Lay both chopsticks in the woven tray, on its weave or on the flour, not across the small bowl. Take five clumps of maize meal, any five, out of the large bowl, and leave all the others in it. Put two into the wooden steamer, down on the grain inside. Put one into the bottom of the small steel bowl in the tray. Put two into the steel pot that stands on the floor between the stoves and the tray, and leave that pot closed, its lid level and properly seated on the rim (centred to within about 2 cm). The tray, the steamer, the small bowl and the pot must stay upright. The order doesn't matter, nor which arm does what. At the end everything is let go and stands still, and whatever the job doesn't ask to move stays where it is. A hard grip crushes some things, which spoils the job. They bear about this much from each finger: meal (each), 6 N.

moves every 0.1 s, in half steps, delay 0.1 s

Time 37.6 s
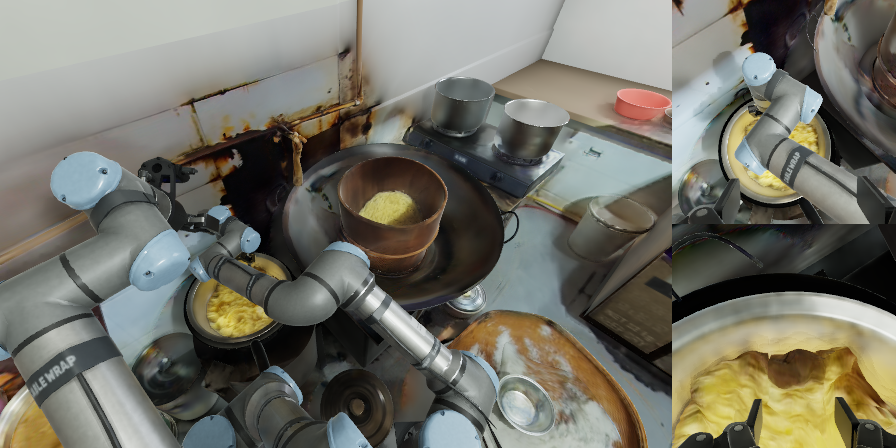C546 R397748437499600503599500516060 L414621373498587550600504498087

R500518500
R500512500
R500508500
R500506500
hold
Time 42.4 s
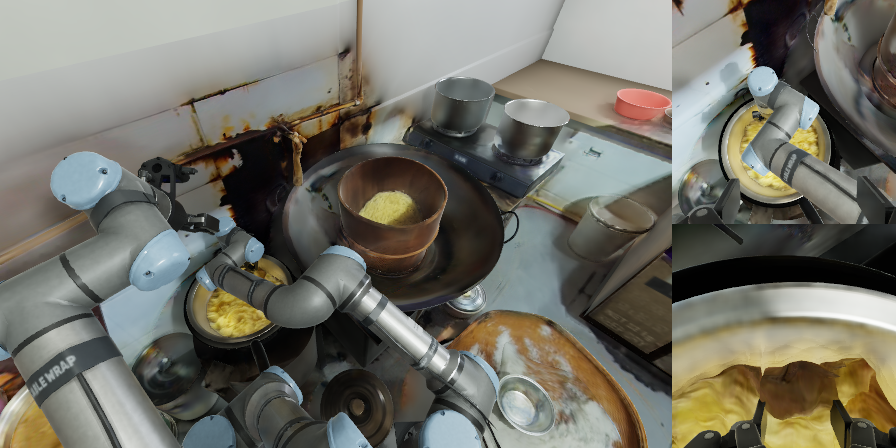C546 R397761438500600503599500514053 L414621373498587550600504498087

hold
hold
R498502498500500500496
R498500498500500500494
R498500498500500500494
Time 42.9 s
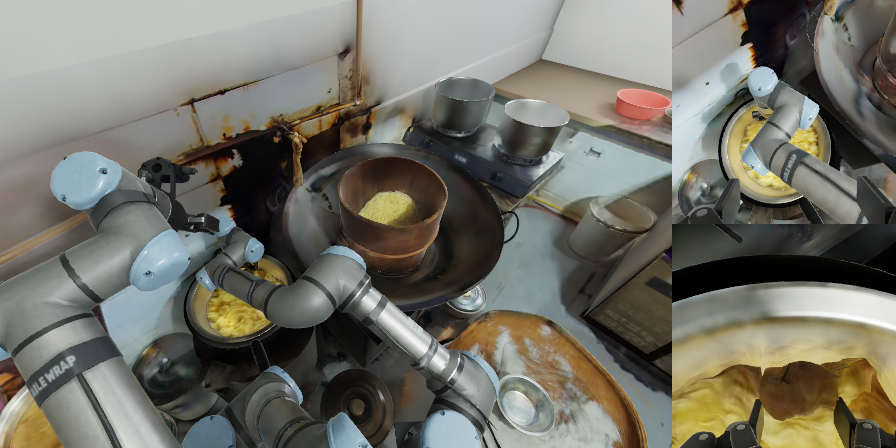C546 R397761437500600503599500514058 L414621373498587550600504498087

R498500500500500500494
hold
hold
hold
R500500500500500500505
R500498500500500500505
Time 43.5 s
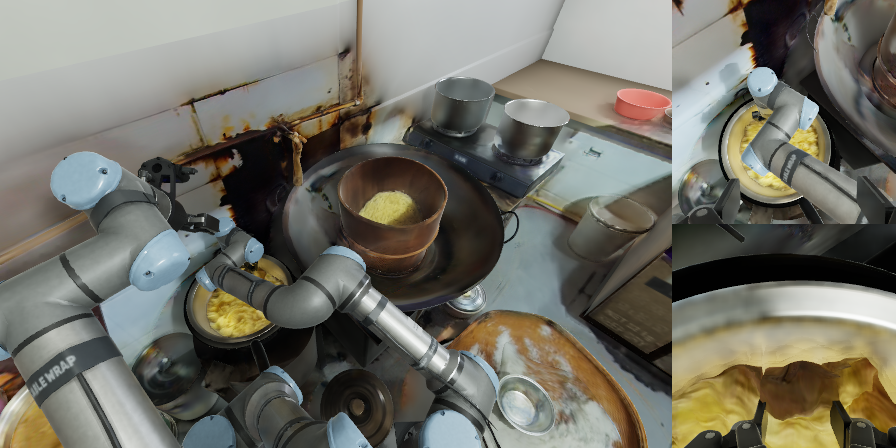C546 R397761437500600503599500514052 L414621373498587550600504498087

R500500500
hold
R500500500500500500496
R502500500500500500495
R502500500500500500495
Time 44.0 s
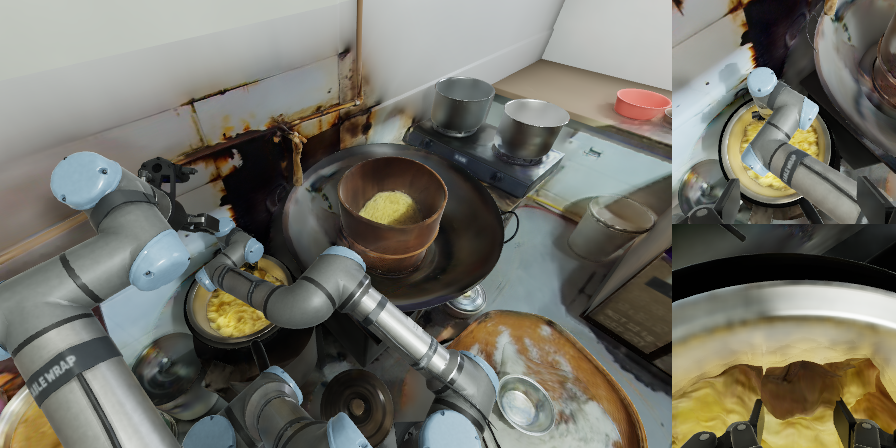C546 R397761437500600503599500514057 L414621373498587550600504498087

R502500500500500500495
hold
hold
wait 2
R500496500500500500505
R500496502500500500505
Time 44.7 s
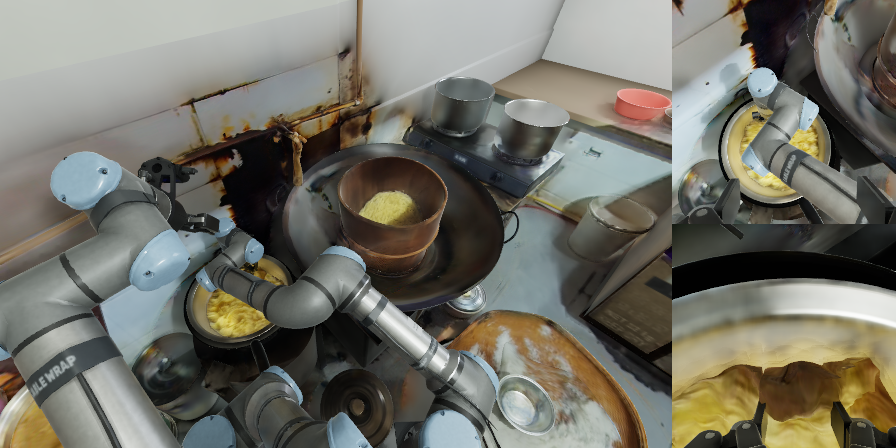C546 R397761437500600503599500514052 L414621373498587550600504498087

R500496502
hold
R498496502500500500496
R498498502500500500494
R498498502500500500494
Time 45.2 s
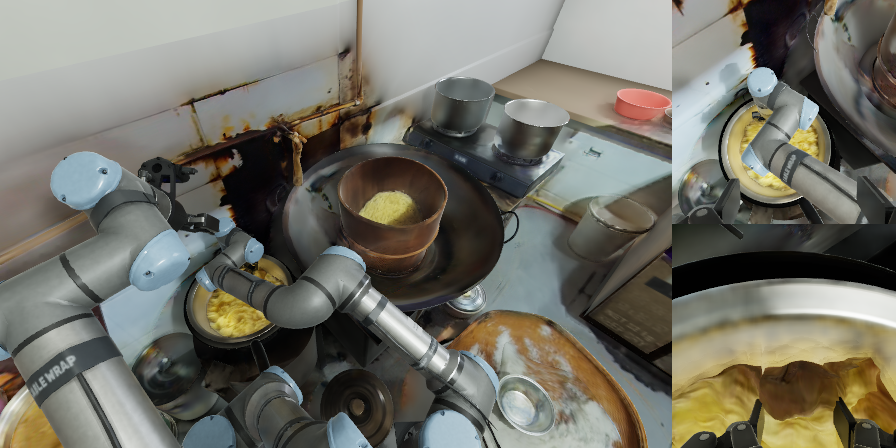C546 R397761437500600503599500514056 L414621373498587550600504498087

R500500500500500500494
hold
R500504498
R500506498
R500504498
R500504498
R500504498
R502504498500500500505
R502502498500500500505
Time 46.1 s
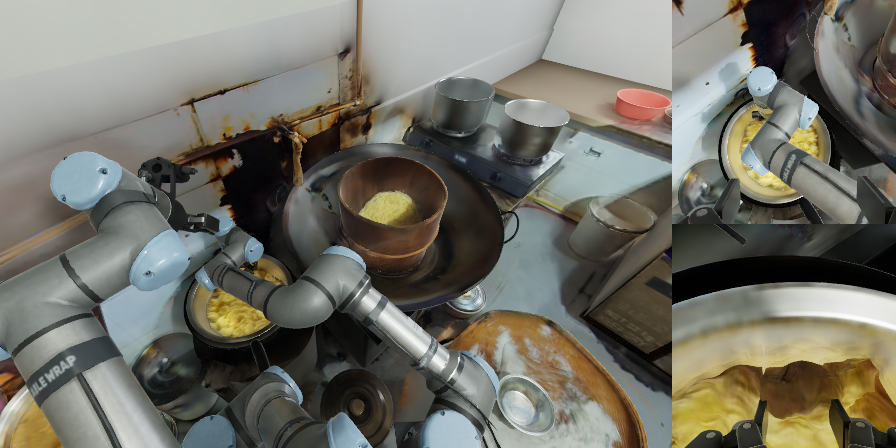C546 R397761437500600503599500514051 L414621373498587550600504498087

hold
R502500500
R500498500500500500496
R500498500500500500494
R500498500500500500494
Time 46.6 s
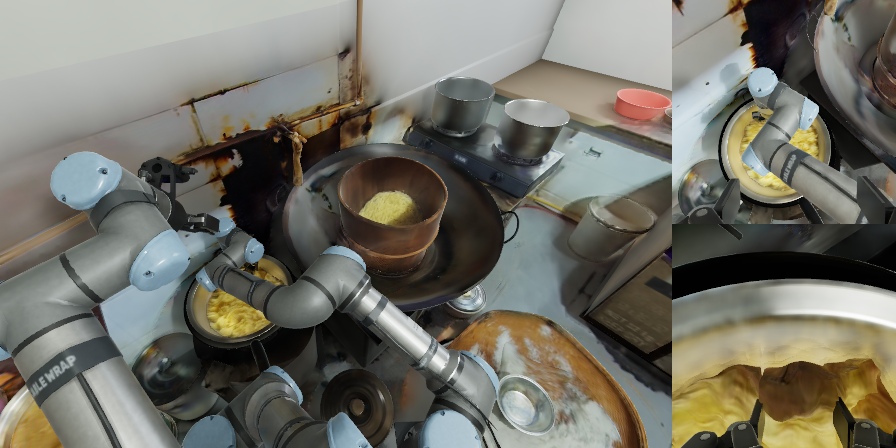C546 R397761437500600503599500514056 L414621373498587550600504498087

R500498500500500500494
hold
hold
hold
R500498500500500500505
R500498502500500500505
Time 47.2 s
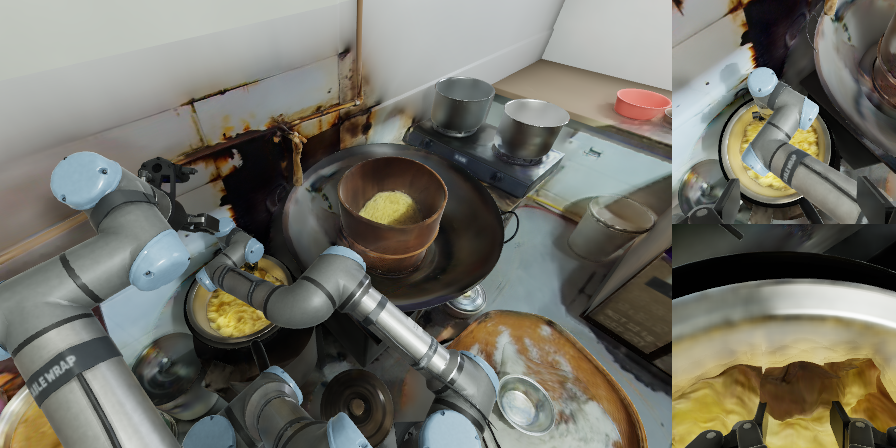C546 R397761437500600503599500514051 L414621373498587550600504498087

hold
hold
R498498502502500500496
R500500502502500500495
R500502500500500500495
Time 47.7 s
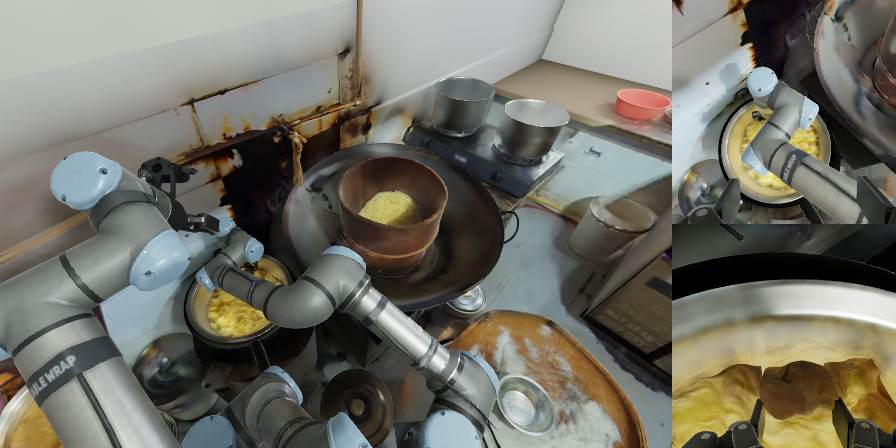C546 R397761437500600503599499514054 L414621373498587550600504498087

R500502500500500500495
hold
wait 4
R500490498
R500476498
R500452498
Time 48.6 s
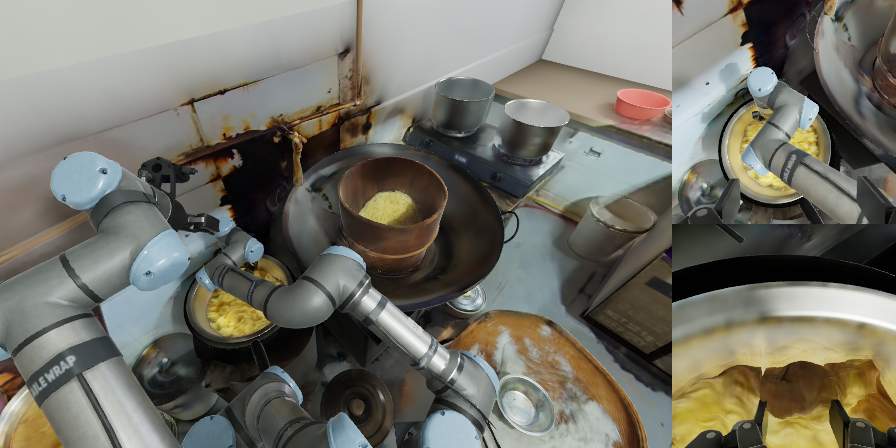C546 R398761437500600503599499514051 L414621373498587550600504498087

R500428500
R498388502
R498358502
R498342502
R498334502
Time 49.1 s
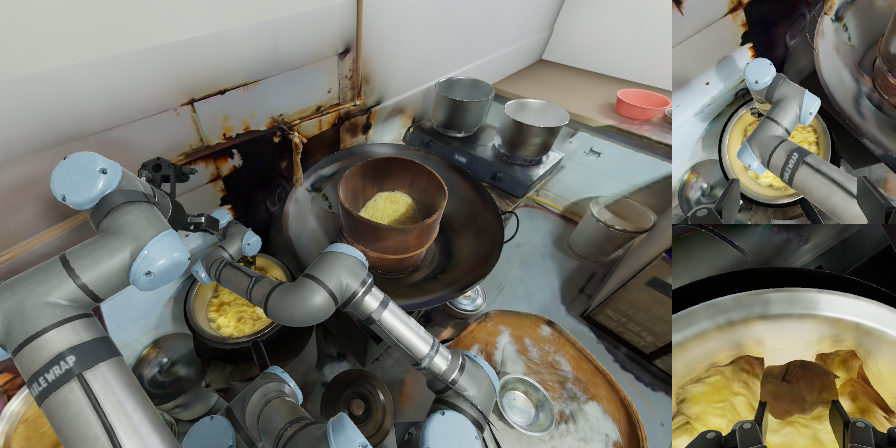C546 R398745437501600503599499514051 L414621373498587550600504498087

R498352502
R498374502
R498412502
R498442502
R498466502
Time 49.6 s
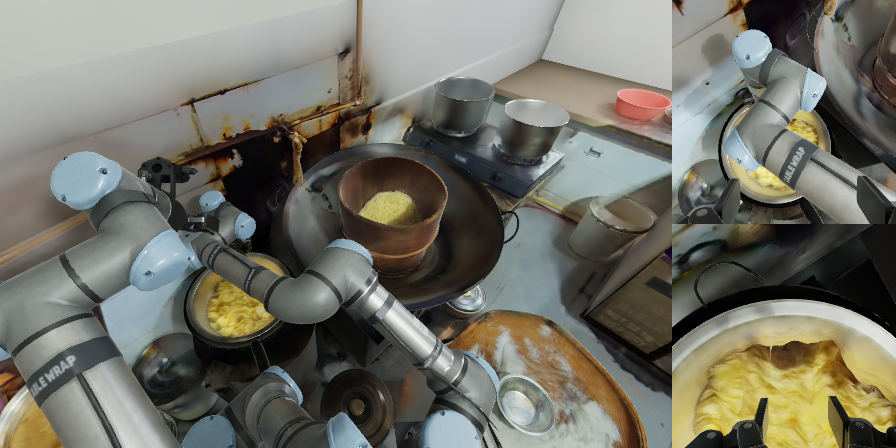C546 R398729437501600503599499514051 L414621373498587550600504498087

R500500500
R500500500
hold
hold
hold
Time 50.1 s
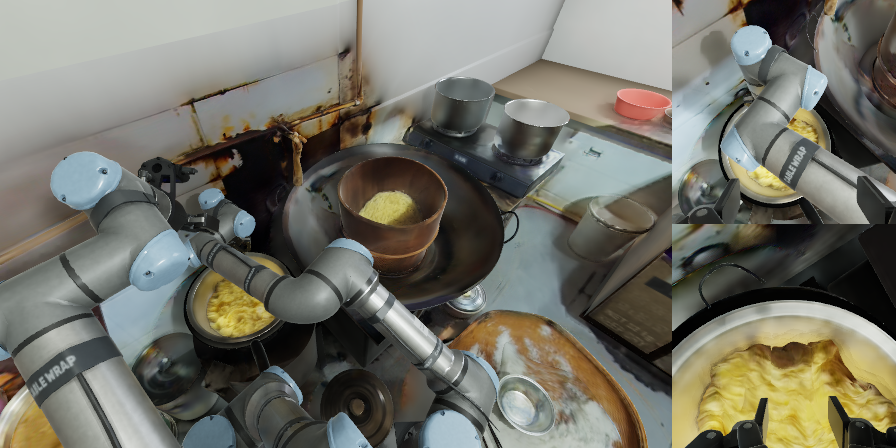C546 R398729437500600503599499514051 L414621373498587550600504498087

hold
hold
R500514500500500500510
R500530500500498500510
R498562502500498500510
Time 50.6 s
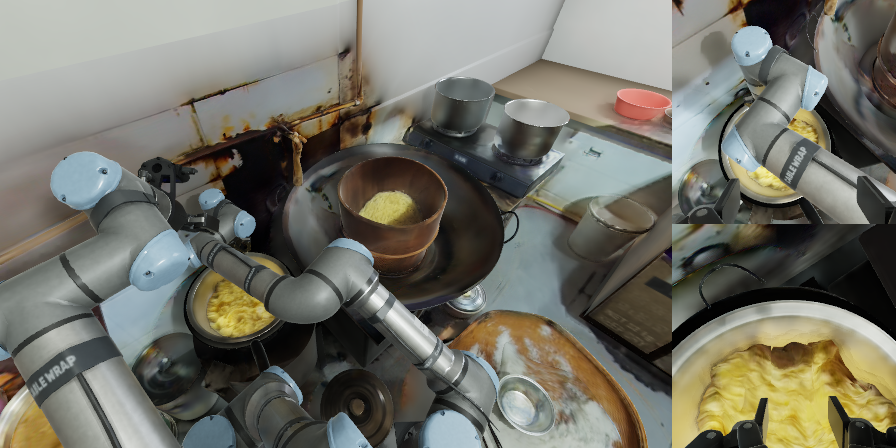C546 R398729437500600503599500514051 L414621373498587550600504498087

R498590502500496500510
R498612502
R500622500
R500610500
R500596500
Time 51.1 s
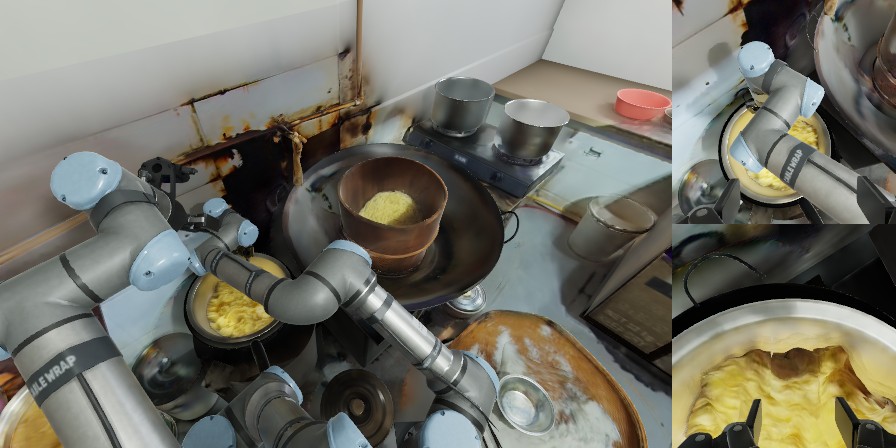C546 R397742438499600504599500516061 L414621373498587550600504498087

R502570498
R502548498
R502530498
R502520498
R502514498
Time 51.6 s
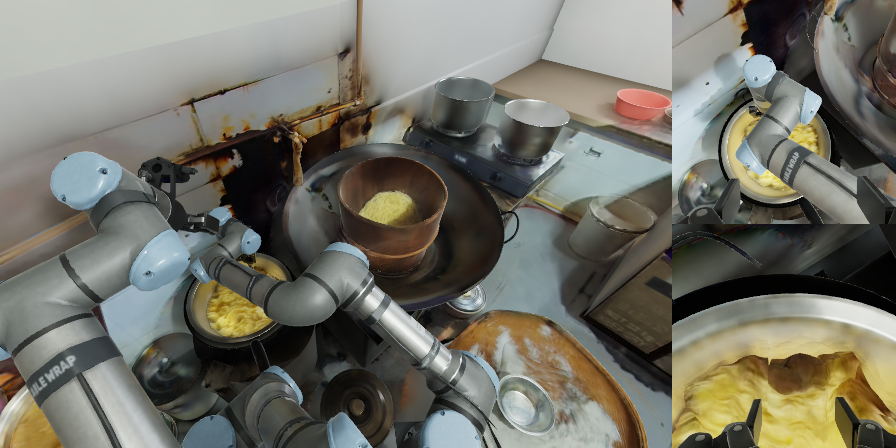C546 R397749438499600504599500516061 L414621373498587550600504498087

R502510498
R500508498
R500506500
hold
hold
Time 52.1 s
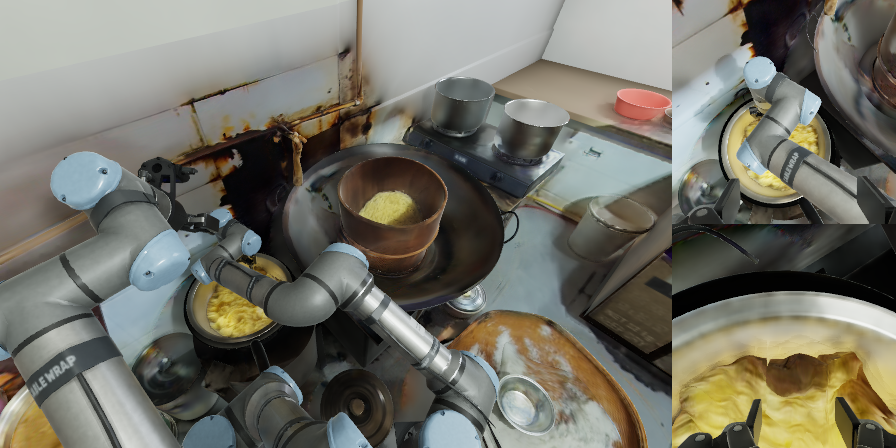C546 R397751437500600503599499516061 L414621373498587550600504498087

hold
hold
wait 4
R502512500
R502526500
R504542498
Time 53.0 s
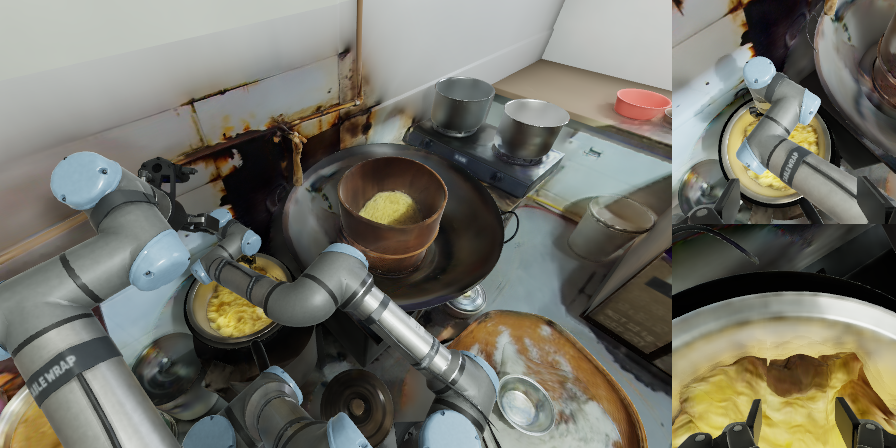C546 R397752438500600503599500516061 L414621373498587550600504498087

R506554499500502500500
R506554499
R506548499
R504540500
R504536500
